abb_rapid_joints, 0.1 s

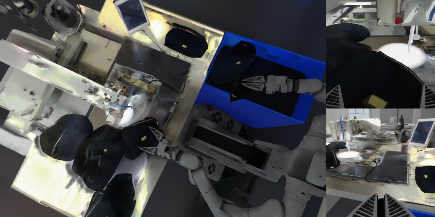R joints -156 -8 62 -159 52 -25 28, 344 -334 181, 91 25 -32, 26 -96 -1, 9. L joints 61 32 20 -112 -66 52 46, 728 185 95, 88 -4 -47, -4 -100 0, 119. Camera 617 174 1462, 7 -14 -99, -91 -42 0
T_ROB_R: MoveAbsJ [-155.8,-8.4,61.5,-158.9,51.6,-24.8,28.4], vmax, fine, tool0;
T_ROB_R: g_MoveTo 8.5;
T_ROB_L: MoveAbsJ [60.6,32.2,20.2,-112.2,-65.6,51.6,45.6], vmax, fine, tool0;
T_ROB_L: g_MoveTo 118.5;

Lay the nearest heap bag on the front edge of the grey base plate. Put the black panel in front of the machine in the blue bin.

T_ROB_R: MoveAbsJ [-157.5,-6.0,62.4,-158.4,51.2,-23.2,30.6], vmax, fine, tool0;
T_ROB_R: g_MoveTo 0.6;
T_ROB_L: MoveAbsJ [60.9,30.7,19.6,-111.9,-64.2,52.1,46.1], vmax, fine, tool0;
T_ROB_L: g_MoveTo 119.7;
